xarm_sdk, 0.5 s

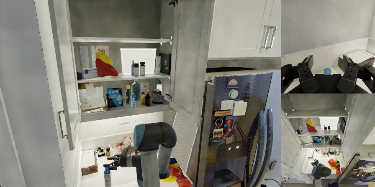R 459 315 227, 46 87 -19, 88 -47 -1, 62. Camera -471 379 992, 91 -31 -27, -32 -95 0
arm.set_servo_cartesian([458.9, 315.0, 227.1, -178.1, -79.3, 60.1])
arm.set_gripper_position(620)

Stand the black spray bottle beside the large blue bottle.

arm.set_servo_cartesian([538.0, 231.4, 304.4, -177.7, -76.5, 43.6])
arm.set_gripper_position(619)
